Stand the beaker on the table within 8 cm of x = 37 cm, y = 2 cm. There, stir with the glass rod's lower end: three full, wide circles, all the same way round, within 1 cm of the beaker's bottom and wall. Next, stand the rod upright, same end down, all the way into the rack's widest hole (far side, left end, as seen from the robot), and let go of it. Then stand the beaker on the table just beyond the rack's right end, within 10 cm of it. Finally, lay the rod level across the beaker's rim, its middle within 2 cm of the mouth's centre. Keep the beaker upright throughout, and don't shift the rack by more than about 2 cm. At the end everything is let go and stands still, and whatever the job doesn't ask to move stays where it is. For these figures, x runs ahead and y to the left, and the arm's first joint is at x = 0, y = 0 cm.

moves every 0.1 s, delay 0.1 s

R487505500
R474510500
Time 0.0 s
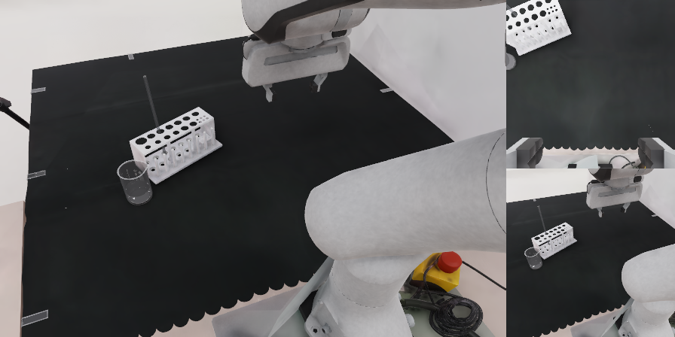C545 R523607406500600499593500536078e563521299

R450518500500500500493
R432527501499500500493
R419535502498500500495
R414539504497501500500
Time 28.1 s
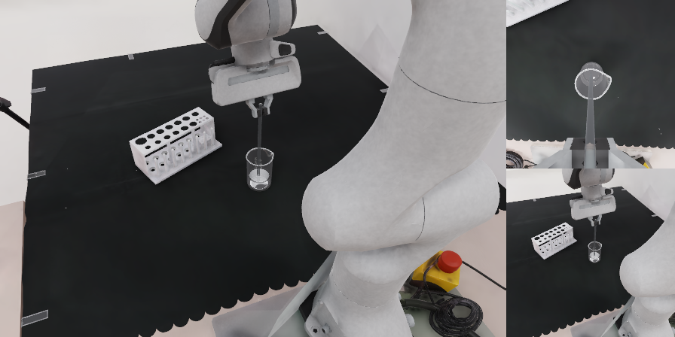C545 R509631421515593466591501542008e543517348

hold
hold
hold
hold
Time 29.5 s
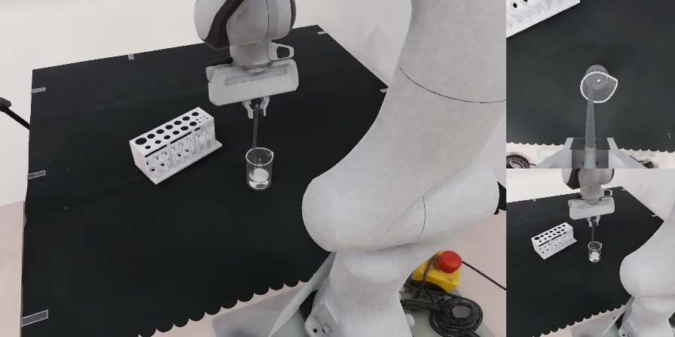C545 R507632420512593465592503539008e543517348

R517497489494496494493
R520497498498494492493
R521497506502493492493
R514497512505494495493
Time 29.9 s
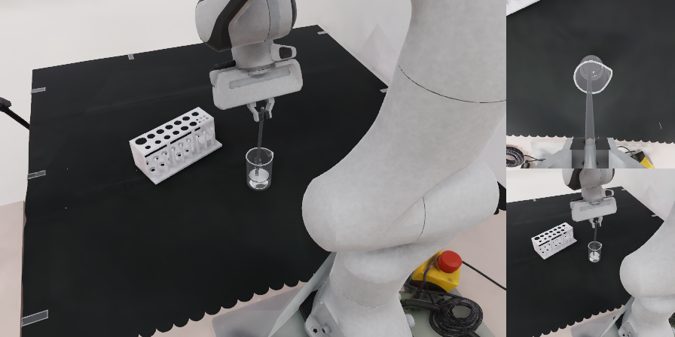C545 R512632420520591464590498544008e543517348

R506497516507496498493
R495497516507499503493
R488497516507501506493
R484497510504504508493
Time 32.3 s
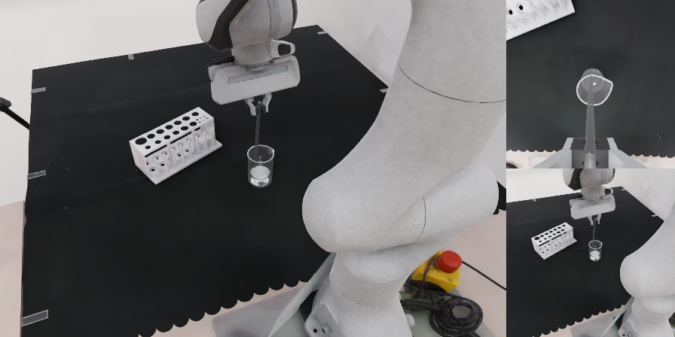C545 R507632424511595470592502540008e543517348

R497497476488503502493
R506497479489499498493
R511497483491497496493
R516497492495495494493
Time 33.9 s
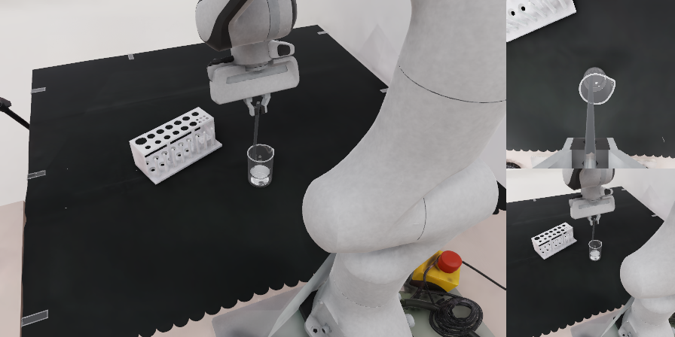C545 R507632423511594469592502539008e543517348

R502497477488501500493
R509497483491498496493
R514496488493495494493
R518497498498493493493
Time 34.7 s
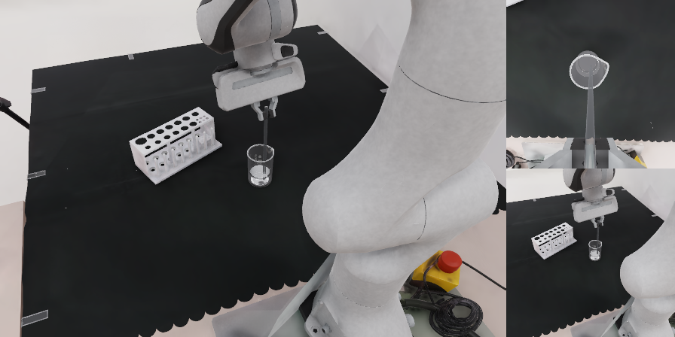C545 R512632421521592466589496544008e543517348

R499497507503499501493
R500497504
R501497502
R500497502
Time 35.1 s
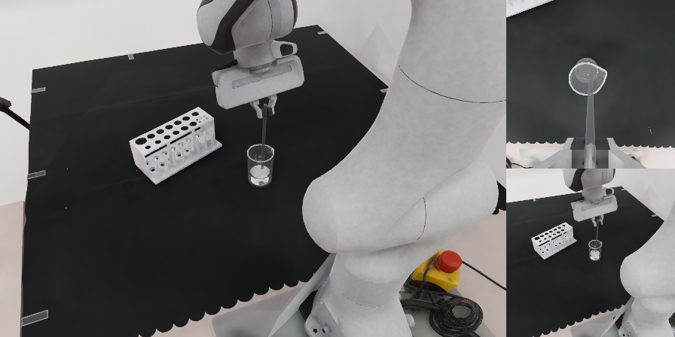C545 R512632423520593468589496545007e543517348

R500497501
R500497501
R500497501
R500497501
R500497501
R501498501
R501498500
R501499499
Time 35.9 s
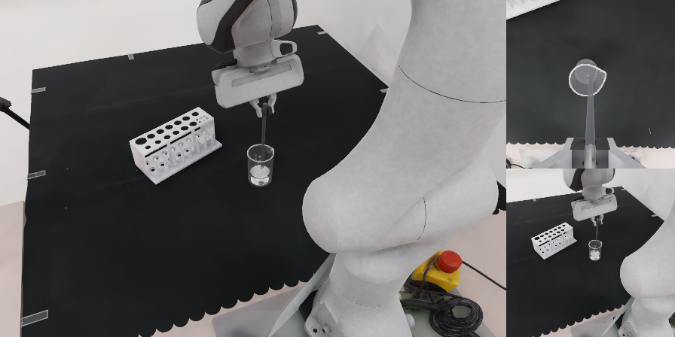C545 R512632423520593469589496545007e543517348

hold
R501499499
R501499499
hold
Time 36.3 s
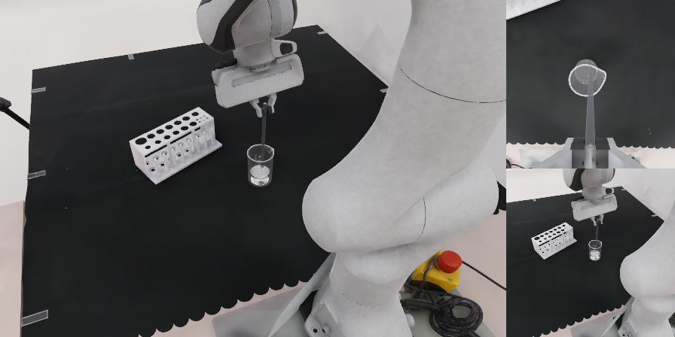C545 R512632423520593469589496545007e543517348

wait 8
R499498501496502500493
R497497502494504501493
R494498505492505501493
R491500508490506502493
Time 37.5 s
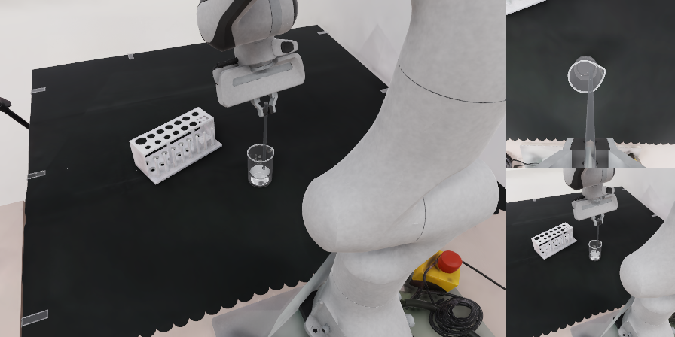C545 R513630423521592466589496545007e543517349

R489504507492506503493
R489508507493505503493
R490511507495504503493
R491511505496504503493
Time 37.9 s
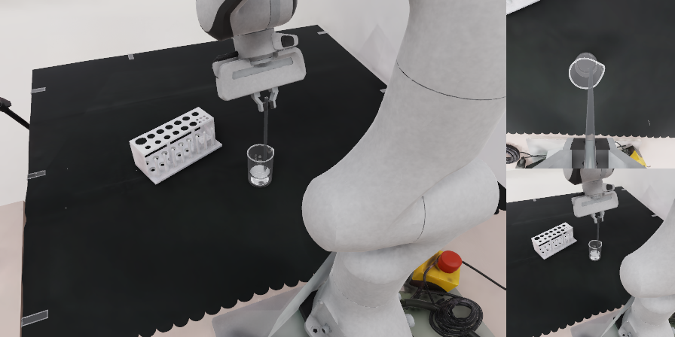C545 R512629423521590462590497543007e543517350

R491510505496503503493
R491509504496503503493
R493508505497503502493
R495506504498502501493
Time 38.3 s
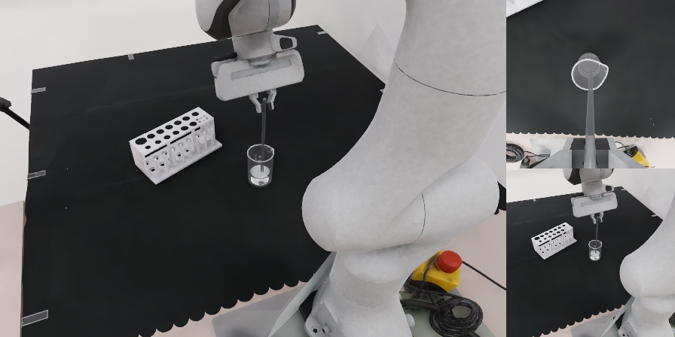C545 R511630424518590460591500541007e543518352

R498504503
hold
R500498499
R500497498
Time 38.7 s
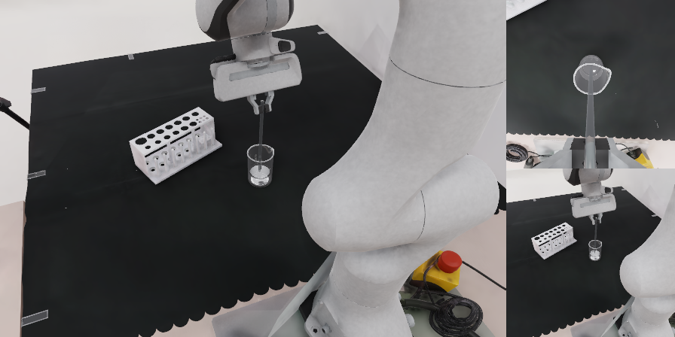C545 R510632425517589458592501540007e542519355

R500497498
R500497497
R500497497
R500497497
R500497497
R500497497
R500497498
R501498498
R501499498
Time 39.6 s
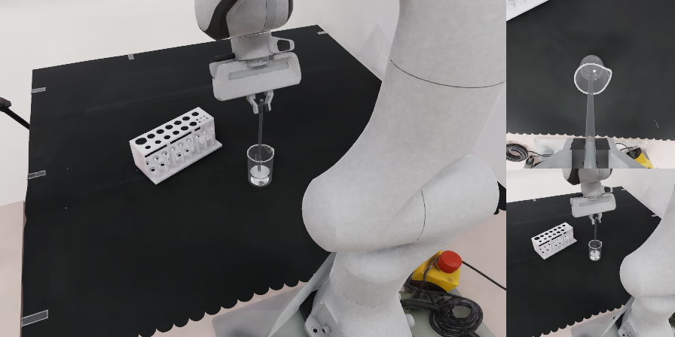C545 R510631425518589458591501540007e542519355

R502500498
R502501498
R502502498
R501501498
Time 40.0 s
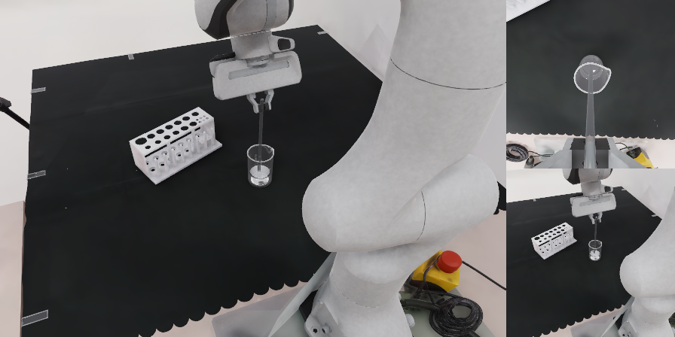C545 R510631425518589458592501540007e542519354

hold
hold
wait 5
R497502509504500502493
R494502516507500503493
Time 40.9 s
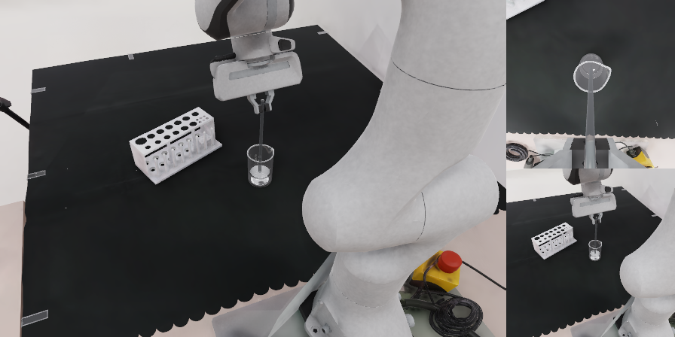C545 R510631424517589459592501540007e542518354

R490502510505502505493
R487501500500504506493
R489500490495504504493
R493500484492503503493
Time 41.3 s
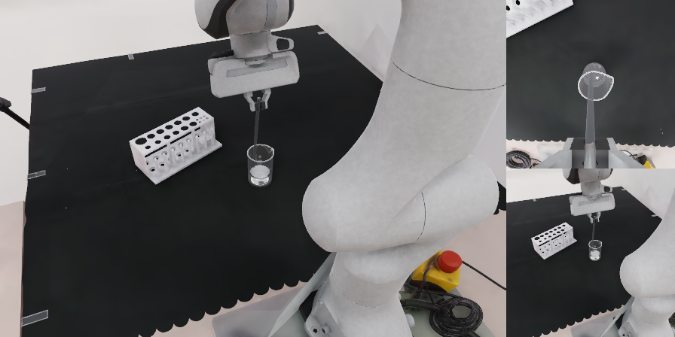C545 R507631426512591461593504537007e542518354

R501499482491500499493
R508498482491498496493
R515498489493496494493
R520498495496494492493
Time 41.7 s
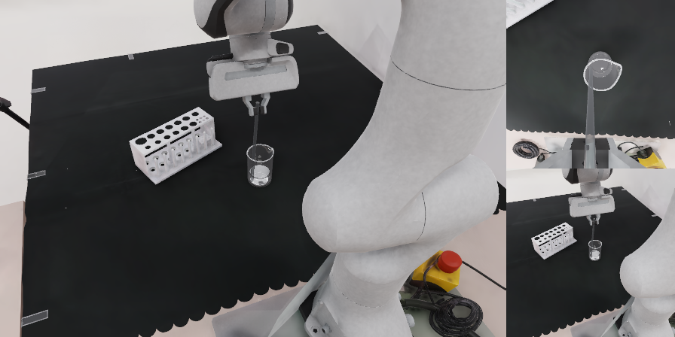C545 R508631421513588454593505536007e542518354

R522498505500492491493
R523499512504491491493
R516500517506493494493
R509500521508494497493
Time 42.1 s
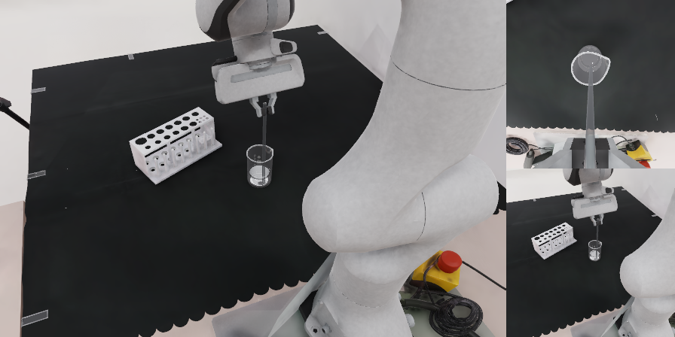C545 R513631422521587456591499541007e542518354

R499501521509497501493
R492501520509498503493
R487500513506501505493
R483500506502503506493
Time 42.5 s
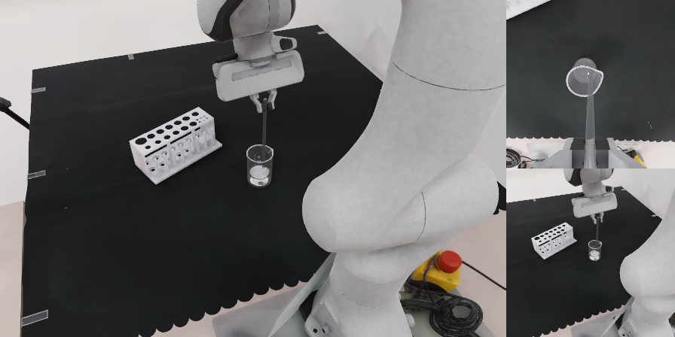C545 R511631427519591463591498542007e542518354

R482499497498505507493
R483499491495505506493
R490498487493504504493
R496498482491502501493
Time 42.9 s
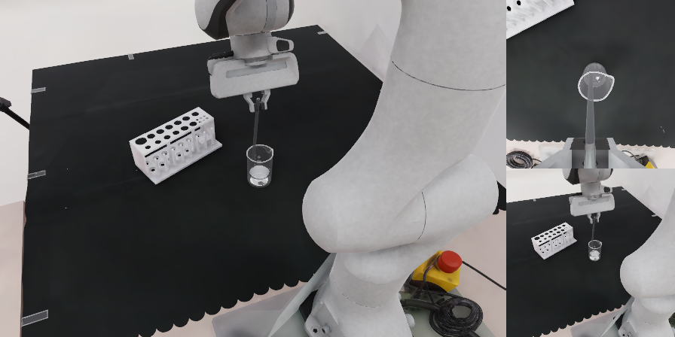C545 R507631425511591460593504536007e542518354

R505498483490499497493
R511498485491497495493
R516498493495495493493
R521499500498493491493
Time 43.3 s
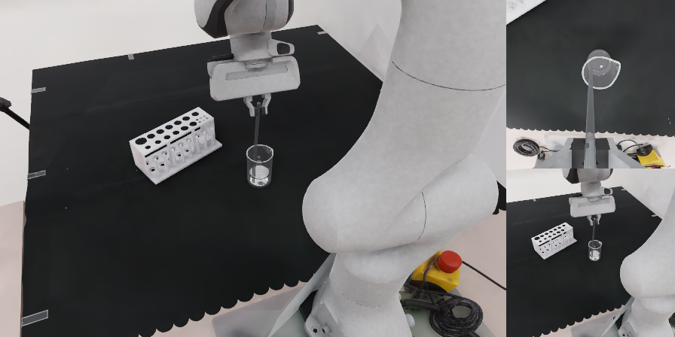C545 R508631421514587453593505536007e542518354

R522499509503491491493
R520500516505492492493
R512500520507494496493
R504501523509496499493
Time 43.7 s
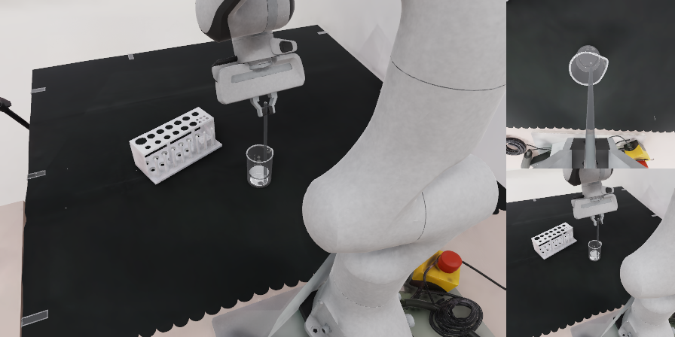C545 R513631423522588457591498542007e542518354

R496501521509498502493
R490501518507500504493
R486500509504502506493
R482500502500505507493
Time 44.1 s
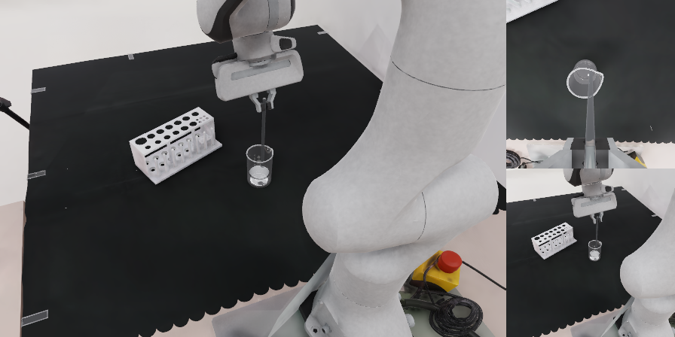C545 R511631427518591463591499541007e542518354

R483499493496505506493
R486499488493505505493
R493498484492502502493
R500498481490500499493
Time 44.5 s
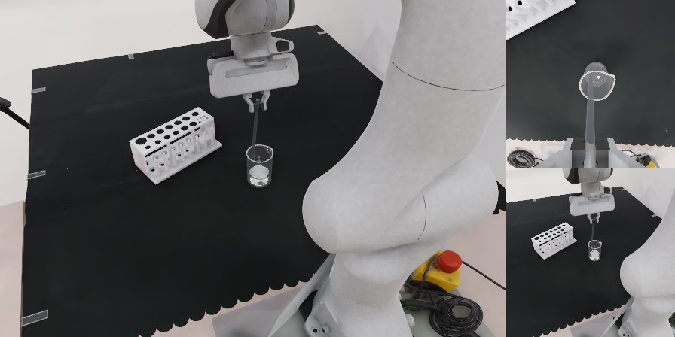C545 R507631425511591459593505536007e542518354

R509498484491497496493
R514498488493496494493
R518498497497494492493
R523499505501491491493
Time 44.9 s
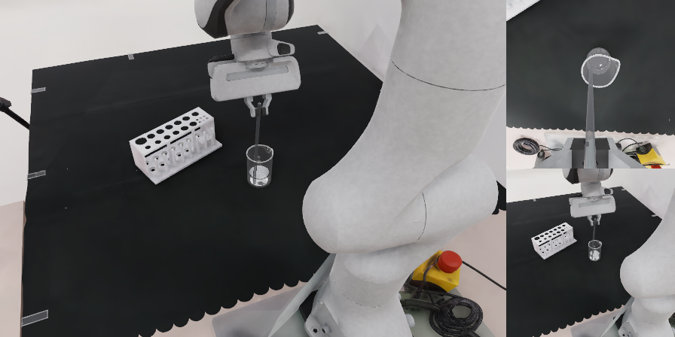C545 R509631420515587453593504537007e542518354

R520500514504491492493
R516500518507492494493
R507500521508495498493
R500501523509497501493
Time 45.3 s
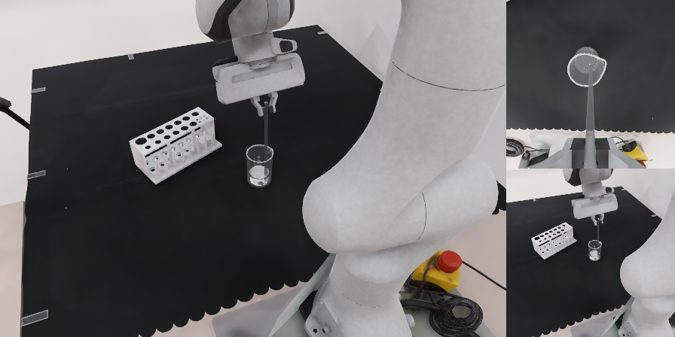C545 R513631424522588458591498542007e542518354

R493501518507500504493
R488500514506502505493
R485500505501504506493
R482499497498506507493
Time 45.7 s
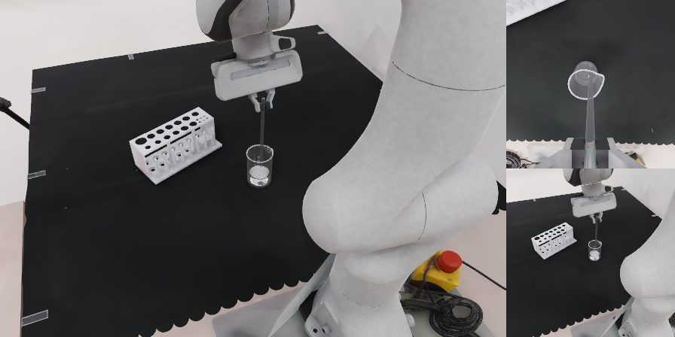C545 R510631427517592463591499541007e542518354

R485499490494505506493
R489498486492504504493
R498498483491501500493
R505498482490498497493
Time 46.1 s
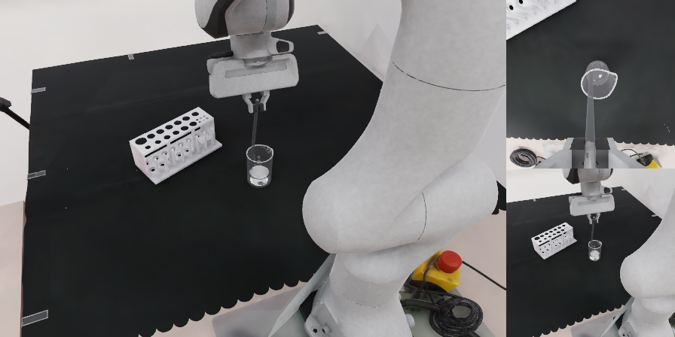C545 R507631424511590458593505535007e542518354

R512498487493496494493
R517498493495494492493
R520499503499492491493
R522499510503491491493
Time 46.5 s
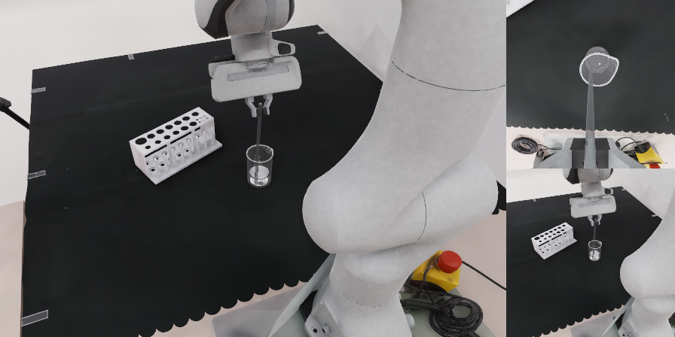C545 R510631421516587453593503538007e542518354

R514500515505493494493
R506501518507495498493
R503501516506497499493
R503500513504497499493
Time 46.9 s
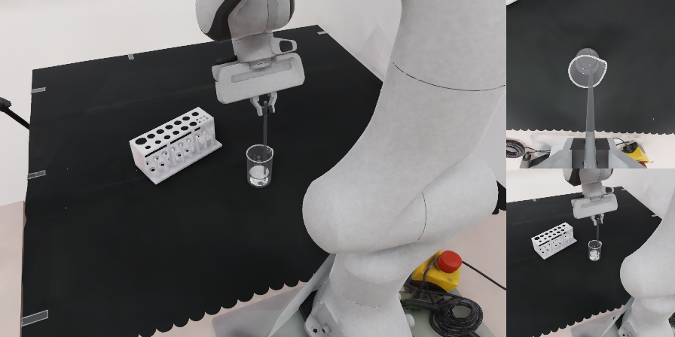C545 R512631423520589458591499541007e542518354

R505500509503498498493
R505500508502498498493
R505500507502498498493
R505500507502498498493
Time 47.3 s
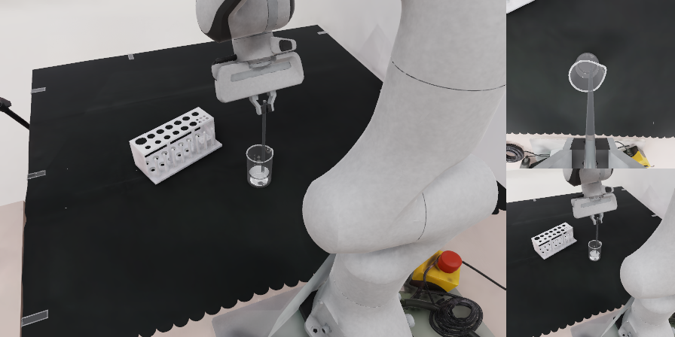C545 R512631424520589459591498542007e542518354

R504500506
R503499505
R502499503
R501500503
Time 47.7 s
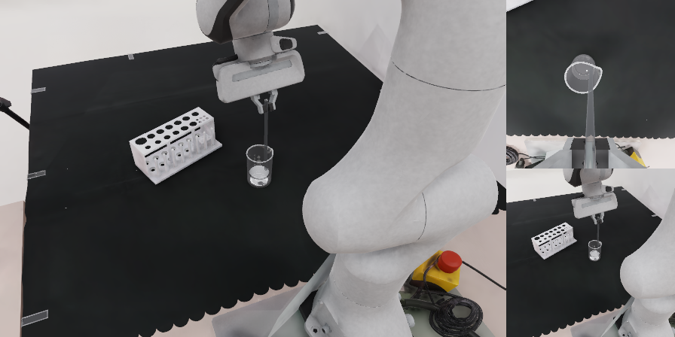C545 R513631425522589461590496543007e542518354

hold
hold
hold
hold
